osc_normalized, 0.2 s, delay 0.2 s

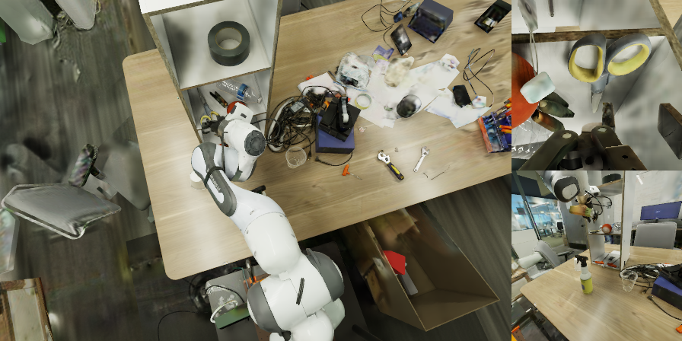R 740 132 411, 63 28 -72, -19 96 20, 34. Camera 239 118 1427, 26 -8 -96, -25 -97 2

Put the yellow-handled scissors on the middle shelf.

done
